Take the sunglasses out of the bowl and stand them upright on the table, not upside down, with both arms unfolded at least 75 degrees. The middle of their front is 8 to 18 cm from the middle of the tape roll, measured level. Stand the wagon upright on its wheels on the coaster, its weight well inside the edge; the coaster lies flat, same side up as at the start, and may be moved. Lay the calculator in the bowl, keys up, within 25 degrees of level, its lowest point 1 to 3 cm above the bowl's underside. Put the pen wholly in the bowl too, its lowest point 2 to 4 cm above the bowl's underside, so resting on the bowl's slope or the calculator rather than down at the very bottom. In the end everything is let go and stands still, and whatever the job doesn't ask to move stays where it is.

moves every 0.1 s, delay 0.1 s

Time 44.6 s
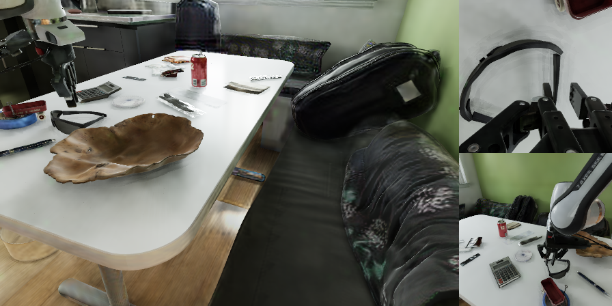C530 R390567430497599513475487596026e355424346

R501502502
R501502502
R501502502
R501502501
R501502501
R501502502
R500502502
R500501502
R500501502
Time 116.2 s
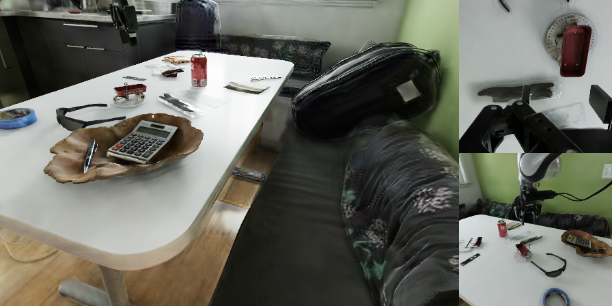C530 R425533461509599506439501579066e374433351

done
